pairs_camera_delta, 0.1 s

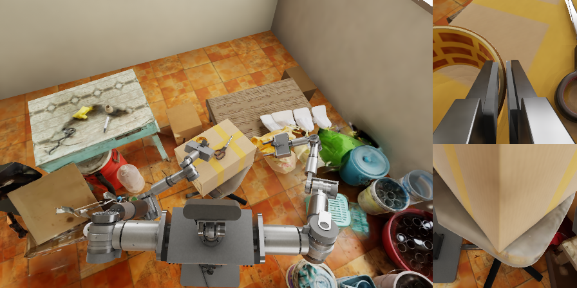R 314 34 1456, -86 22 45, 4 -87 50, 79. L -56 4 1363, 32 -30 90, 90 40 -19, 4. Camera 1440, 2 -48 -88

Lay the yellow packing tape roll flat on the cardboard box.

R: position x=-2 y=+2 z=+2 rotation rx=-0.3 ry=+0.3 rz=+0.0 grip=+1 | L: position x=-1 y=+2 z=+3 rotation rx=+0.3 ry=-0.2 rz=+0.0 grip=-4
